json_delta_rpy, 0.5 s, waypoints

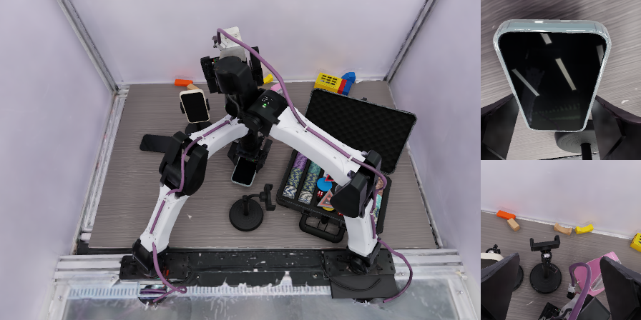R 427 48 393, 98 10 -17, 12 -99 11, 86. L 332 17 42, 7 -3 -100, -36 -93 1, 75. Camera -175 18 965, 50 2 -87, -1 -100 -3

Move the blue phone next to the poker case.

{"right": {"rotation": {"roll": 0.1, "pitch": -0.1, "yaw": 0.1}}, "left": {"position": {"x": 1.8, "y": -5.3, "z": -18.7}, "rotation": {"roll": 2.3, "pitch": 2.3, "yaw": -5.1}, "grip": 0.40}}
